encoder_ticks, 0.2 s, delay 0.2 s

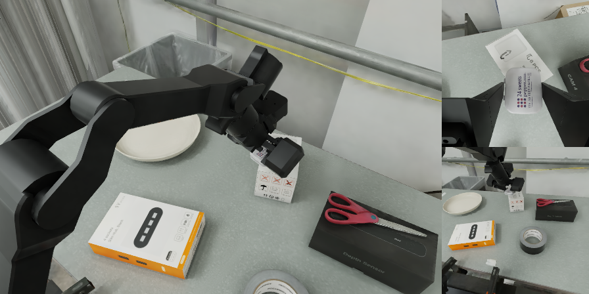R joints -5 121 99 -36 6 9, 528 -59 140, 51 -14 -85, -26 -97 1, 48. Camera 110 -232 581, 60 40 -70, 56 -83 0
1997,3424,3170,1639,2115,2145,48

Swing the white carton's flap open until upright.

1989,3396,3142,1651,2077,2091,34
